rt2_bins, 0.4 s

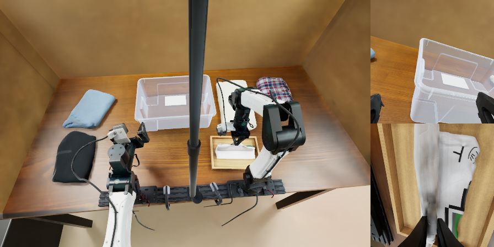R 191 -218 87, -35 2 -94, 93 -8 -35, 9. L 245 238 182, 99 -6 -8, -3 -95 32, 94. Camera -192 36 874, 54 -3 -84, -6 -100 -1

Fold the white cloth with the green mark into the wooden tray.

0 138 127 114 128 132 129 255 128 128 128 128 128 128 0
